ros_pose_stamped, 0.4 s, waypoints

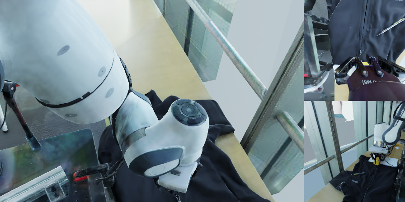R 528 34 107, 0 0 -100, 98 19 0, 36. Camera 378 -240 836, 18 63 -76, 96 -27 0
pose: {position: {x: 0.5280, y: 0.0344, z: 0.1070}, orientation: {x: 0.638, y: 0.770, z: -0.001, w: 0.001}}
gripper: {position: 0.0363}

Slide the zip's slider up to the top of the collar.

pose: {position: {x: 0.5380, y: 0.0375, z: 0.0362}, orientation: {x: 0.668, y: 0.744, z: 0.000, w: 0.000}}
gripper: {position: 0.0359}
